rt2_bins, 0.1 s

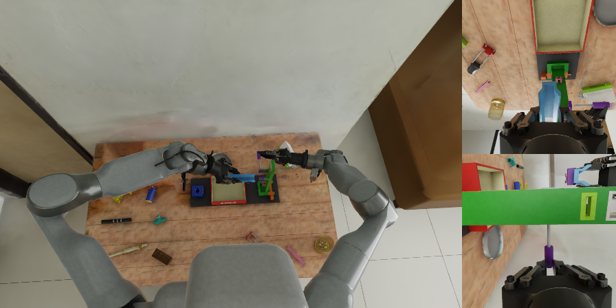R 588 -163 176, 24 97 -8, 1 9 100, 13. L 457 -68 237, 0 -67 -75, 100 0 0, 30. Camera 48 -18 1272, 44 -2 -90, -4 -100 0

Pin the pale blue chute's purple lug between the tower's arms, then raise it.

0 128 128 128 128 128 128 255 131 125 129 128 128 128 255
